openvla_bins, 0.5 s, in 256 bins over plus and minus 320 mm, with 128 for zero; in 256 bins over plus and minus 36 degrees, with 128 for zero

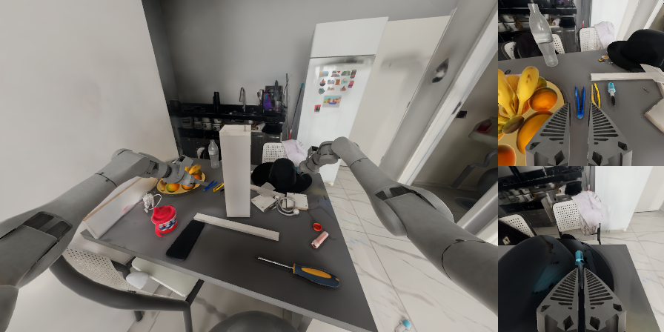R 331 41 914, 0 29 96, 98 18 -5, 11. L -265 97 823, 36 31 88, 87 23 -44, 45. Base. Camera 524, 0 -89 -46

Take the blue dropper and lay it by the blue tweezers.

129 127 125 147 111 136 0 128 128 128 128 128 128 99 128 128 128
